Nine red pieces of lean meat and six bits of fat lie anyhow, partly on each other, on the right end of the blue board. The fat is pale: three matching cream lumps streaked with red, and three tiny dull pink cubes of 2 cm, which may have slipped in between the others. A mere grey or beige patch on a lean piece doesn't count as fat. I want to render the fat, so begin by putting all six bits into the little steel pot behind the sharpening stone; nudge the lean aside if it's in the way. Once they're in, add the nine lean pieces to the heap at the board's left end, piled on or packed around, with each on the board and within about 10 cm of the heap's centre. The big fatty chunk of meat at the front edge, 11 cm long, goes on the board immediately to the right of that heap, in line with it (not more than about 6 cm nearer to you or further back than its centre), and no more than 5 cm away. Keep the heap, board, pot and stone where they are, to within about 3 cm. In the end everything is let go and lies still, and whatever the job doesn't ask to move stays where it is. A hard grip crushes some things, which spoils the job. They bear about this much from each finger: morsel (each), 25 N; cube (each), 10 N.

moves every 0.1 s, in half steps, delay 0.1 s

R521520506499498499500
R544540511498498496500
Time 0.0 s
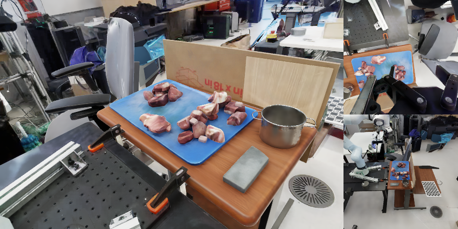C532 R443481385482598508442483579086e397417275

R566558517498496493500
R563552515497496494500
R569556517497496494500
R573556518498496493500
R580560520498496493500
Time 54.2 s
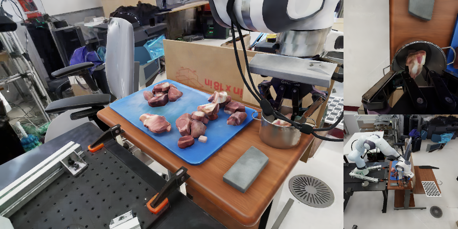C532 R561580355500600499426501568030e471449316

R496498499
R494498497
R494498497
R494498497
R496498499
R496496499501500501514
R496496499501500501511
R496464499500500500511
R496434499500500500506
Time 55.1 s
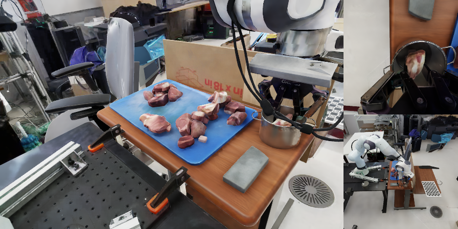C532 R562580355500600500426500568038e470448315

R491428497500508500500
R483432495500518503500
R471450493499530504500
R461466492499538504500
R453478492499546504500
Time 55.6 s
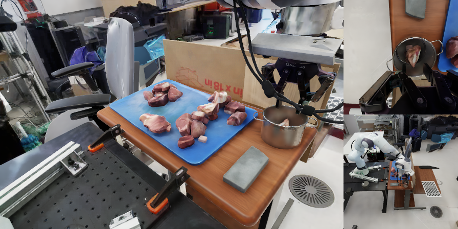C532 R562570355502600501432500573041e467444314

R446484491499552504500
R442486492497556503500
R442486492499558501500
R443486494499560501500
R446488494500560500500
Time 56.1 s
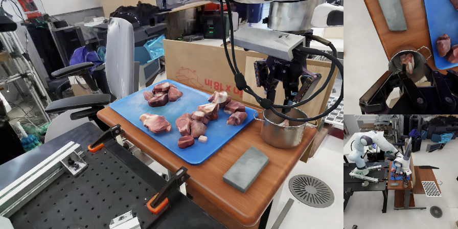C532 R554568354499600500458500591041e462439314

R449490493501560499500
R450492492500560497500
R450494492500560497500
R449494493500560497500
R447494495501560499500
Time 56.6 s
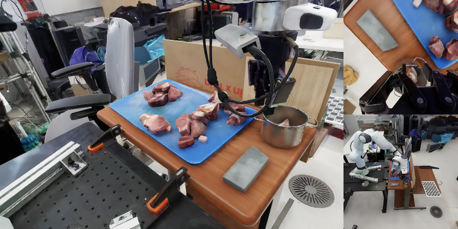C532 R546568353499600499492501600041e457435315

R446492494503560497500
R430494493503554497500
R415494489501546496500
R403494490501540499500
R416492490501532499500
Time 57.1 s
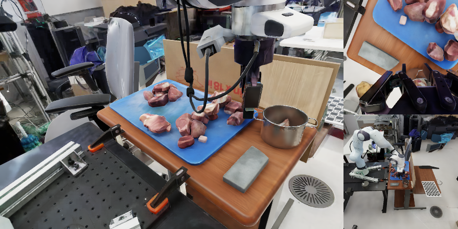C532 R535569353499600499524501597041e451431315

R426490489501528499500
R437488488501524496500
R446490488501522496500
R452490491501520496500
R460492490500516497500
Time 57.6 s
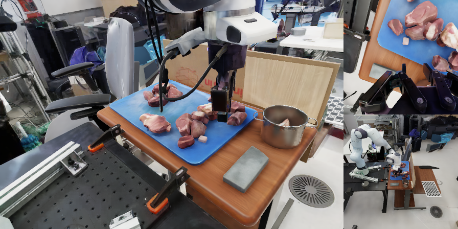C532 R523569352498600500538501592041e444427312

R469492493500514497500
R474492492500512497500
R480492492498510496500
R480492492498510496500
R480492492498510496500
